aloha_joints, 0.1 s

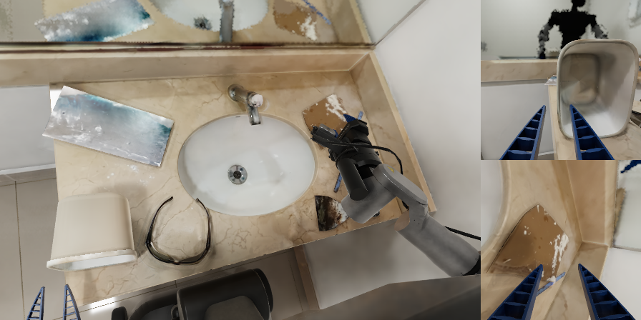R joints 2 -46 27 -113 25 60 -96, 404 -378 78, 75 -37 -55, 49 -27 83, 49. L joints 35 34 -25 -66 22 -80 84, 151 334 83, 99 -15 9, -15 -99 2, 33. Camera 178 177 718, 24 -34 -91, -22 -93 29
[0.609, 0.587, -0.436, -1.147, 0.381, -1.394, 1.473, 0.32, 0.038, -0.806, 0.464, -1.972, 0.433, 1.052, -1.675, 0.49]

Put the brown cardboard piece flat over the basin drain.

[0.609, 0.587, -0.436, -1.147, 0.381, -1.394, 1.473, 0.33, 0.015, -0.791, 0.492, -1.962, 0.429, 1.095, -1.690, 0.50]
